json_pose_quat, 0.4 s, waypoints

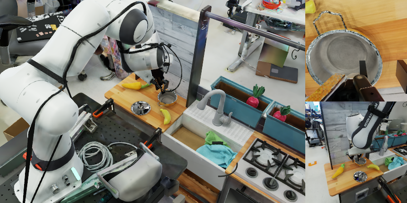R 648 117 49, 12 -12 -99, 17 98 -10, 36. Camera -215 -586 1061, 54 47 -70, 66 -75 0
{"arm": {"position": [0.648, 0.117, 0.049], "rotation": [0.064, 0.082, 0.993, -0.056], "gripper": 0.036}}

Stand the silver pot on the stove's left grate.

{"arm": {"position": [0.654, 0.115, 0.025], "rotation": [0.066, 0.082, 0.993, -0.054], "gripper": 0.034}}
